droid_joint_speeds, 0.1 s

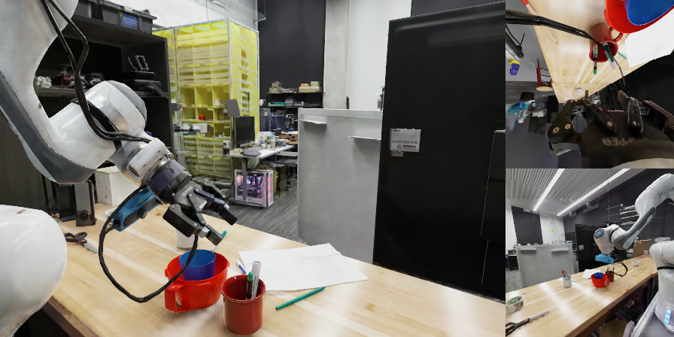R joints 44 -29 -23 -158 -68 106 140, 387 -54 212, 26 -74 -62, 97 23 13, 66. Camera -38 -386 442, 82 53 -21, 54 -84 -1

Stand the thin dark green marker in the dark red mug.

[0.04, -0.12, 0.12, 0.10, 0.12, -0.22, -0.12, 0.00]
